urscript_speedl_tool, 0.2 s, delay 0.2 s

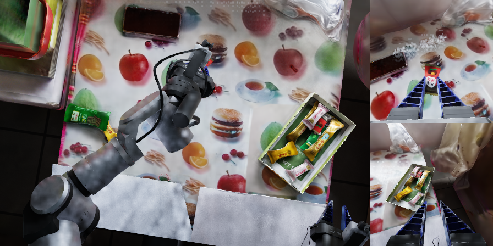R 382 940 -169, 29 59 76, 94 0 -35, 33. L 41 985 197, 32 74 60, 88 1 -48, 28. Camera 1084, 0 100 4, 100 0 0

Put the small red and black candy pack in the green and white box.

speedl(in_tool([0.000, 0.000, 0.000, 0.00, 0.00, 0.00]), a=5) # right
rq_move(174) # right
speedl(in_tool([0.019, 0.153, -0.080, -0.13, 0.05, 0.24]), a=5) # left
rq_move(199) # left
